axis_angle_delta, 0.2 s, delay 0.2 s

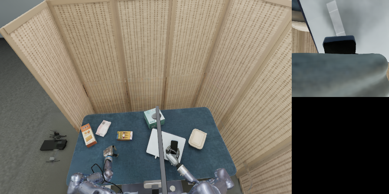R 377 -178 150, 84 -39 -37, 39 92 -8, 54, tips -27 90 123, -42 136 140, -45 75 100, -54 73 77, -71 74 70. L 401 306 40, 25 -57 -78, 88 47 -5, 37, tips -2 93 119, 15 125 148, 22 79 88, 35 79 70, 53 83 64. Camera -86 28 1276, 68 1 -74, -2 -100 -3

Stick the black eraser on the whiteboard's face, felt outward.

right position: 1.2 2.4 -1.6; rotation: 0.31 0.68 0.66 4.0; gripper: 3.0; thumb: 0.0 0.0 0.0; index: 0.0 0.0 0.0
left position: 0.0 0.0 0.0; gripper: 3.6; thumb: 0.0 0.0 0.0; index: 0.0 0.0 0.0
